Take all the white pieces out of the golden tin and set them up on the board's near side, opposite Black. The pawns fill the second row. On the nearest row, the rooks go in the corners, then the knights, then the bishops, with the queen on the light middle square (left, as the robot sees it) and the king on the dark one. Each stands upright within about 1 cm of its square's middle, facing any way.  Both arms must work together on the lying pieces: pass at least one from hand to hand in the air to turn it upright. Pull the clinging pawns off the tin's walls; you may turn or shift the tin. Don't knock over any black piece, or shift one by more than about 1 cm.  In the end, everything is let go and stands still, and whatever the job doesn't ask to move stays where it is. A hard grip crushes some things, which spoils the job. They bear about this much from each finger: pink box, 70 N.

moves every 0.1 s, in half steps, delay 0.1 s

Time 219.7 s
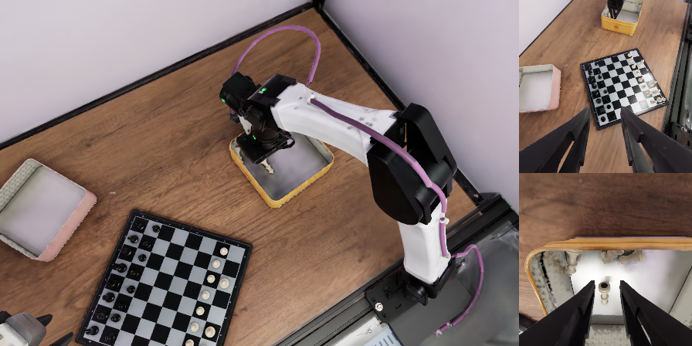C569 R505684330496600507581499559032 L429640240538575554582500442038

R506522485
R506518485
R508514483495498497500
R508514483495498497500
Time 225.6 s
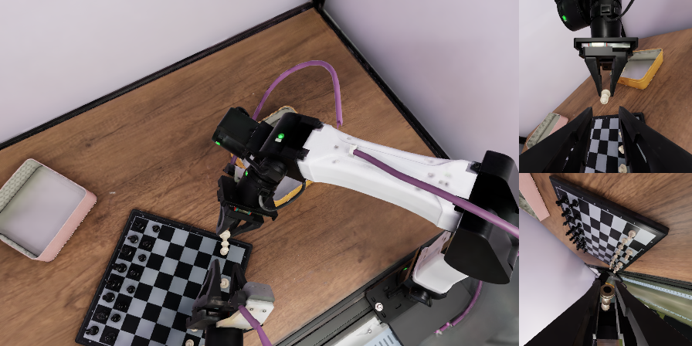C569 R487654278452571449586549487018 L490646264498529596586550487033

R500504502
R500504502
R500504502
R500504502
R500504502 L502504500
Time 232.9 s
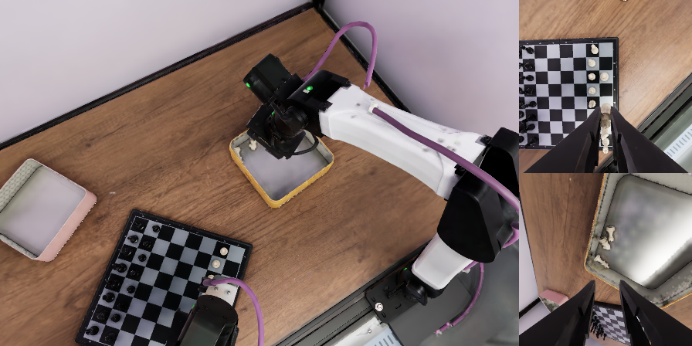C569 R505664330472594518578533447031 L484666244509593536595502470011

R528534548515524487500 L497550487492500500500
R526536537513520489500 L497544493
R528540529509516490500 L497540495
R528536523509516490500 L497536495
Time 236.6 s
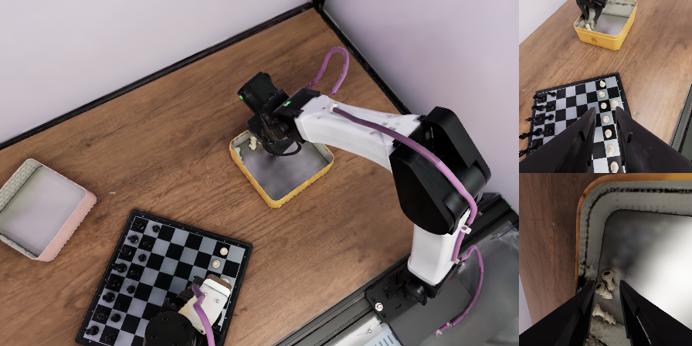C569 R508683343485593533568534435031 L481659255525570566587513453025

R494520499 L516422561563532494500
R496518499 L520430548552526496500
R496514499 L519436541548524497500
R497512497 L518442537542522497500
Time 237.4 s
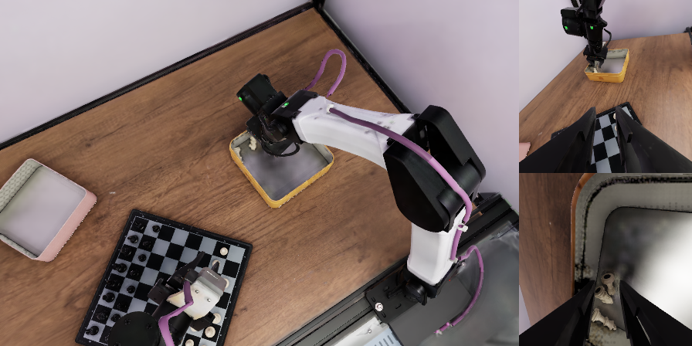C569 R507685343485593532569534435031 L482650266541543580579527445025

R499504498 L510456521531514499500
R497502497 L510458519529514499500
L509464514525512500500
L508468510520510501500
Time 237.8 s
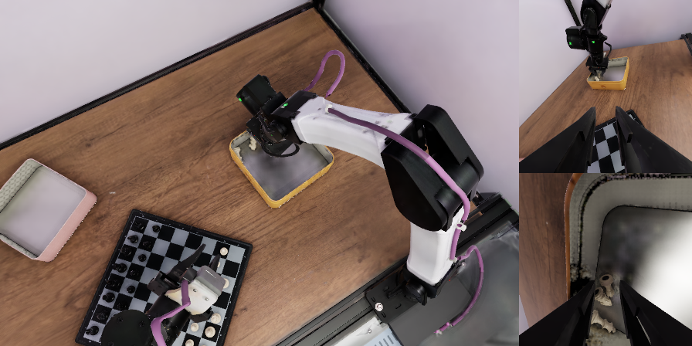C569 R507686343485594532569533435031 L483647269545535582577531444025

L507472506516506500500
L505478503512504501500
L503482503510504500500
L503482503508504502500
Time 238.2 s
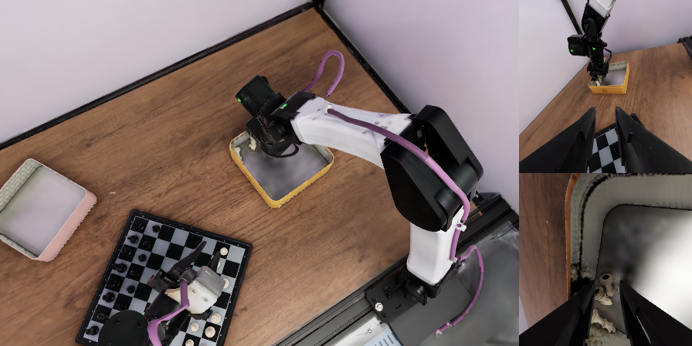C569 R507686343486593532569533435031 L483646270547532582576533444025

L501484502508502502500
L500488502
L500490502
L500492502
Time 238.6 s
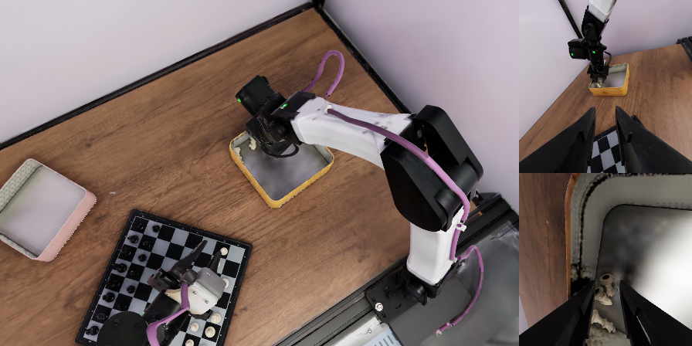C569 R507686343486593532569533435031 L484644270548530583575535444025

L500494502
L500496500
L500496500
L500496500
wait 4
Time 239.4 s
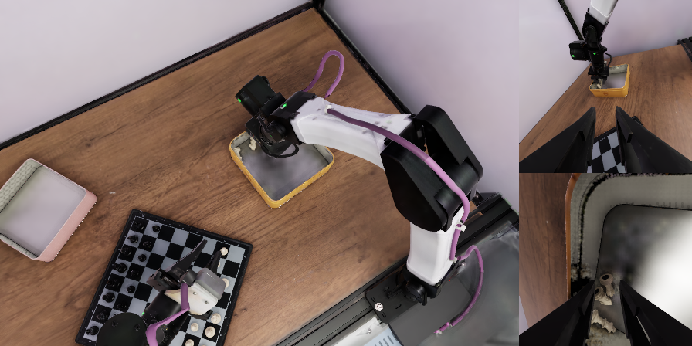C569 R507686343486593532569533435031 L484644270548529583575536444025

hold
hold
R500500500498500500478
R500500500498500500478
R500498500500500500485
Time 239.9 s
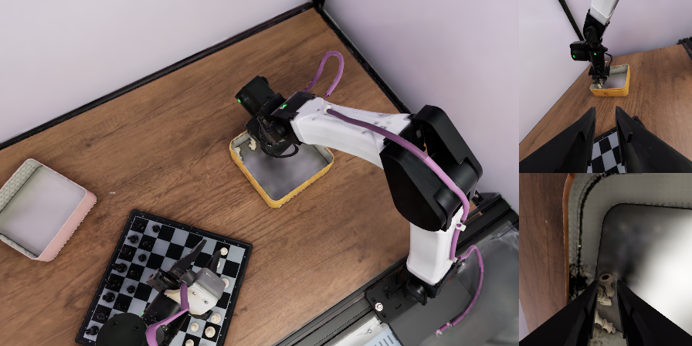C569 R507686343486594532569533436020 L484644270547529583575536445025

R502496500500502500494
R502496500500502500494
R502496500500502500494
R505482495500500500504
R509466490
R517466473500496500500
R522466458500492502500
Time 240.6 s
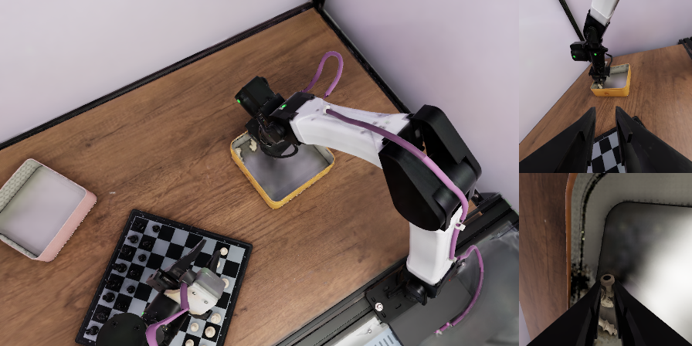C569 R507687342486594532569532435016 L484644270547529583575536445025

R519478461501492502500
R512492474503492505500
R502492492505494505518
R498492500507496506518
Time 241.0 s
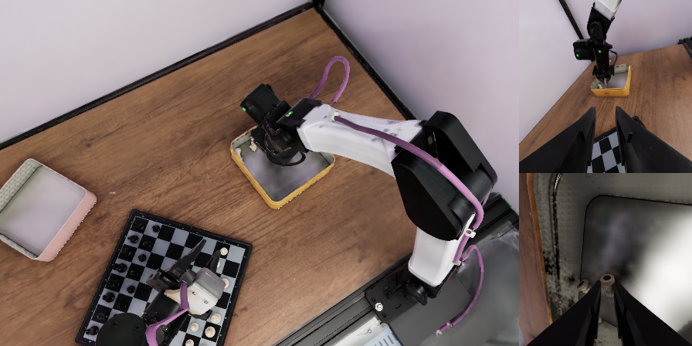C569 R510686336487595529571529436017 L484644270547529583575536445025

R498488501507496504514
R505492495
R505492495
R507492496
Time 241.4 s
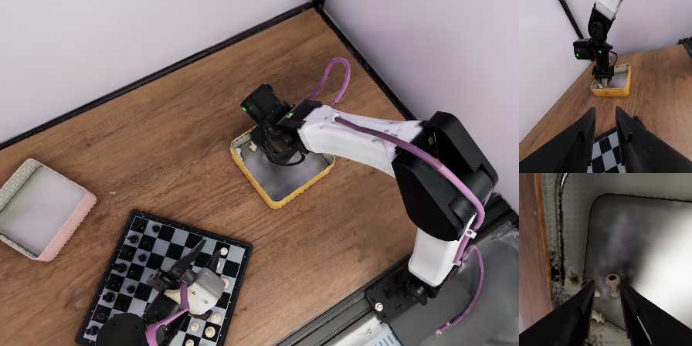C569 R509686337485594530571532437032 L484644270547529583575536445025

R511480490
R511464488
R512454493494500499500
R512444501490500498500
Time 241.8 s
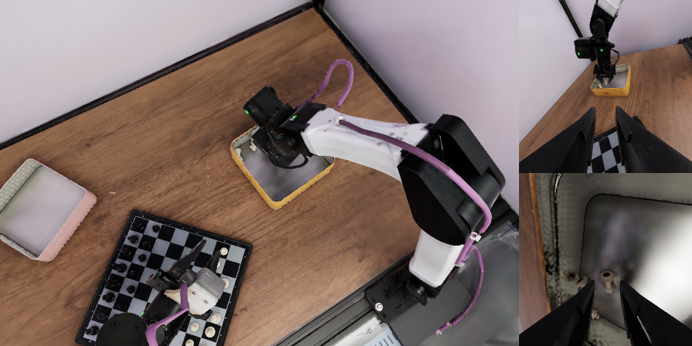C569 R511685335485594530572531438032 L484644270547529583575536445025

R510452511482500496500
R506460520478500497500
R511474523475502494500
R518500519467502490505
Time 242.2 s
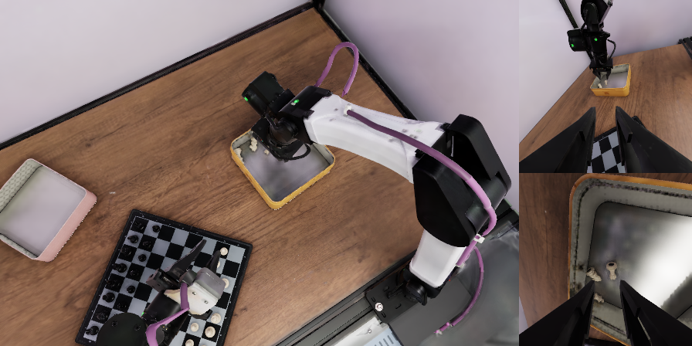C569 R510677336485596525573527437032 L484644270547529583575536445025

R521516509464502485505
R518516502472500489500
R513508499481500493500
R511502496488502497500
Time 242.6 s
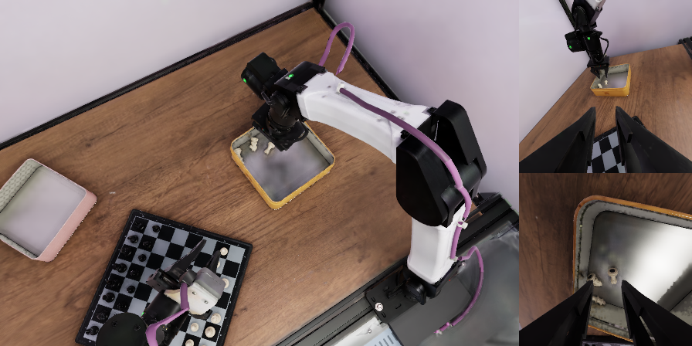C569 R512678338490599513574516434037 L484644270547529583575536445025

R505500503492502498500
R502498509
R499498512
R502502511
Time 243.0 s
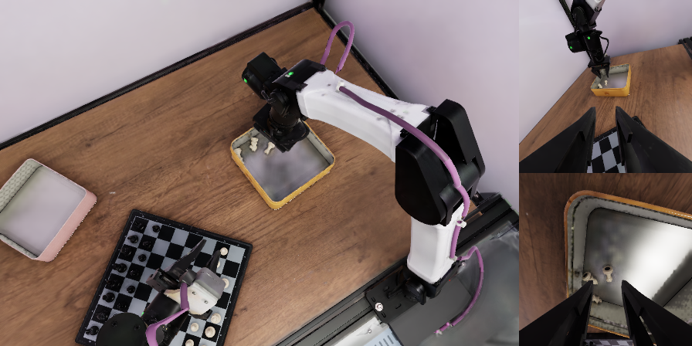C569 R513678337491599510574513434037 L484644270547529583575536445025

R503506505
R504504501
hold
hold
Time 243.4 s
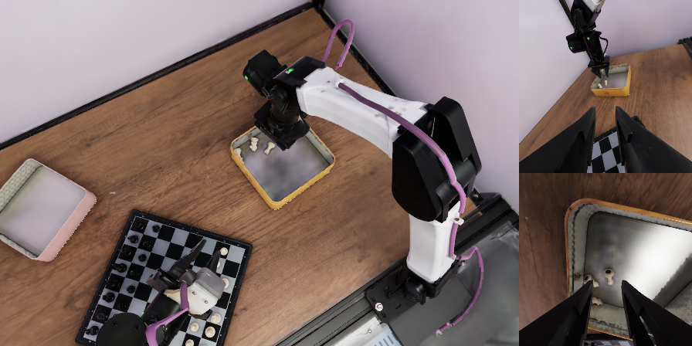C569 R513678338491599508573512433037 L484644270547529583575536445025

R497498503
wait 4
R498504500502494500500
R499510498500486500500
R499518496500476500500
R499526494500468500500
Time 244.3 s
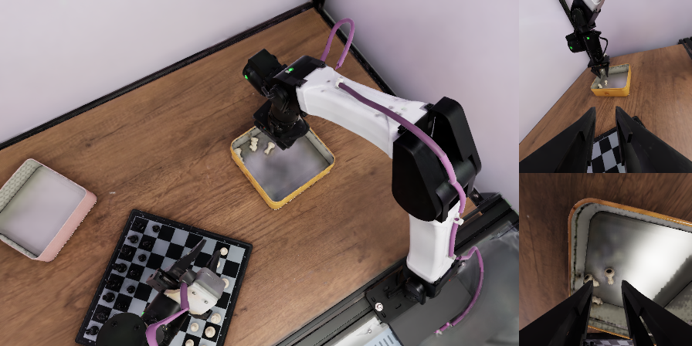C569 R513678338491599508575512436037 L484644270547529583575536445025

R501534496500472500500
R501540496500480500500
R503540497499488498500
R500534498498494500500
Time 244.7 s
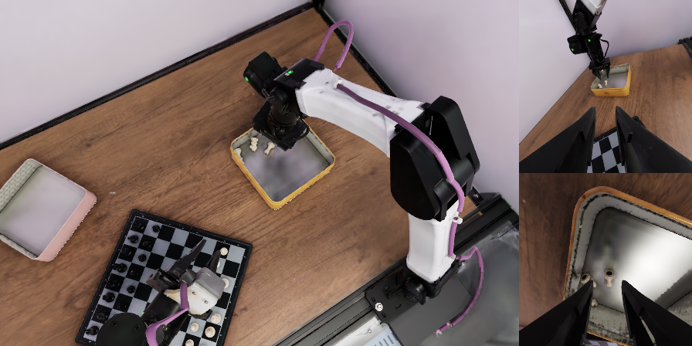C569 R512681338490599507582513445037 L484644270547529583575536445025

R500532498
R500530498
R502530499
R505532497
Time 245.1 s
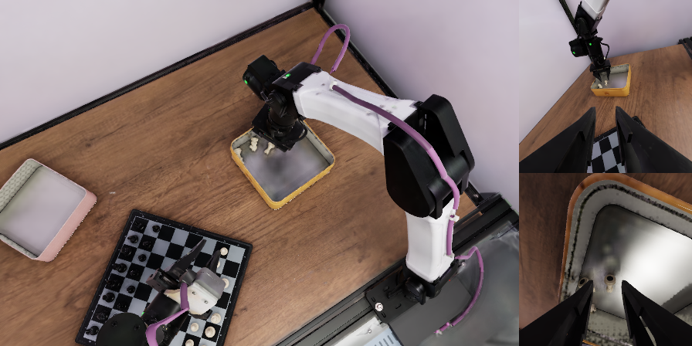C569 R512683338490599507583513446037 L484644270547529583575536445025

R505528497
R505522495
R505518497
R505516495
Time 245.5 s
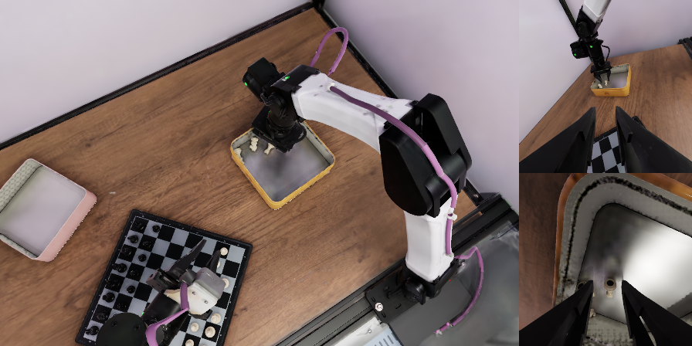C569 R512685339489599507583513446037 L484644270547529583575536445025

R505516495
R506516493
R505512495
R502508499
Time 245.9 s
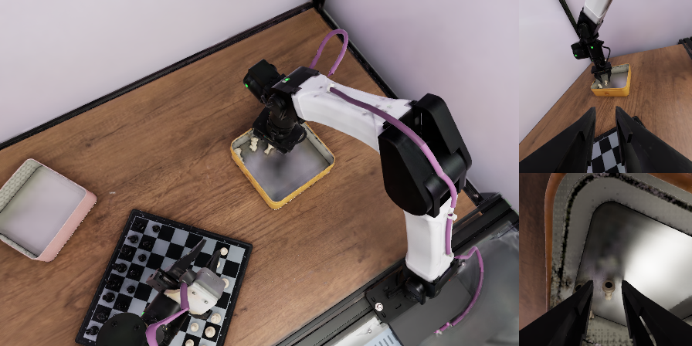C569 R512686338490599507583512446037 L484644270547529583575536445025

hold
hold
hold
hold
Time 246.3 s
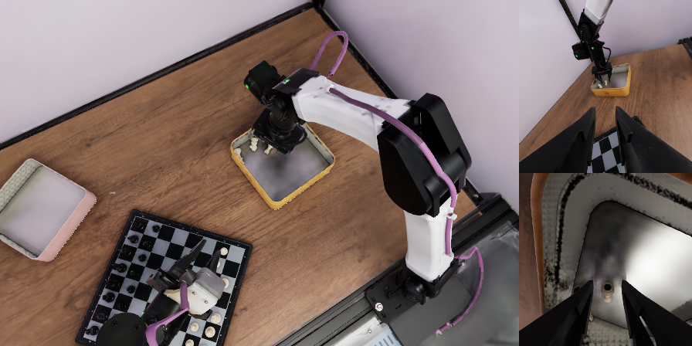C569 R512687338490599507583512446037 L484644270547529583575536445025

R500500498500500498473 L501500502
R500500498500500498473 L503502505
R503480497500500500482 L506502508
R505462495500500500494 L508504510
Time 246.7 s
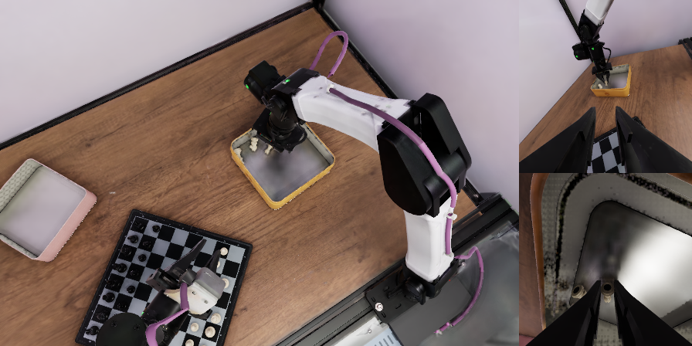C569 R512687338490599507583512446016 L484643270547529583575536445025

R508432494500500500494 L509506512
R505402495502500500494 L513506515
R502394499504500501504 L513504513
R493382486502498511500 L513502513
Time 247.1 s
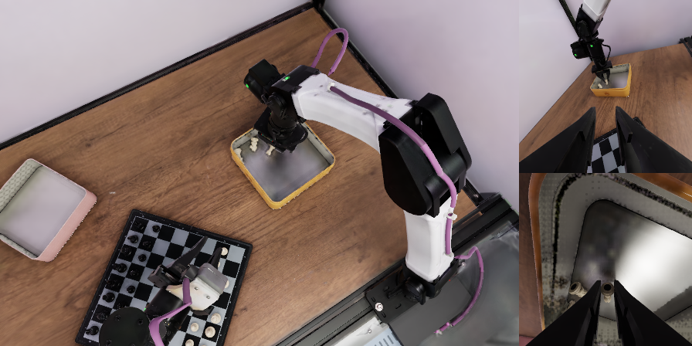C569 R513684337491600504584509446016 L484644272547530583575536444025

R488382464496496518500 L515500514
R487392452492496519500 L515498516
R476402435486494525500 L516500518
R469414421483494531500 L518500519
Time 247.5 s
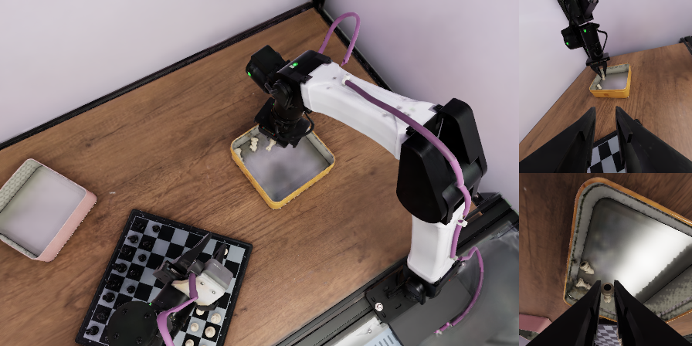C569 R512674334487599501584512446016 L486645273547530583574536444025

R468428419482494533500 L517500516
R467436406478494534500 L518500519
R462442399475494535500 L518500521
R464446409478496532500 L518500519
